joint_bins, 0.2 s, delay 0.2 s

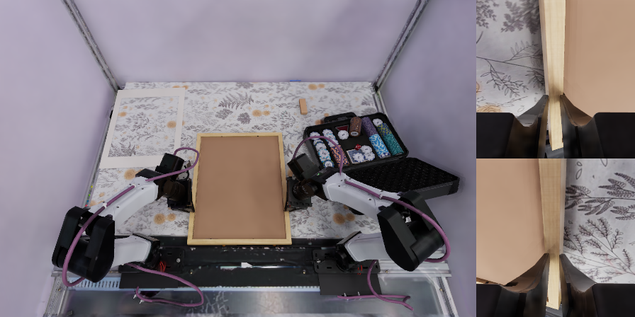R joints 33 77 37 -32 -7 36, 173 -140 28, 19 27 -94, 0 -96 -28, 13. L joints -20 71 33 -37 12 -22, 170 195 28, 18 -29 -94, -1 -96 29, 13. Camera -176 8 954, 50 2 -86, 1 -100 -2

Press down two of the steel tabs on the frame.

127 130 126 130 128 126 54 130 132 127 129 128 131 52
